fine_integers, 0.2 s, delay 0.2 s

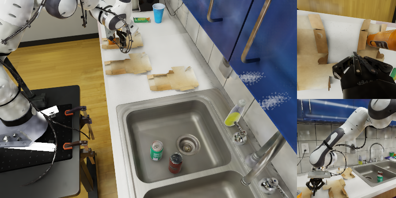R 481 509 30, -10 24 -97, -2 97 24, 0. Camera 407 -573 789, 14 62 -77, 97 -22 0
48107,50904,3037,515,-30273,-3655,0

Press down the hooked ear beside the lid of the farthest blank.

48937,53862,3362,316,-30393,-442,0
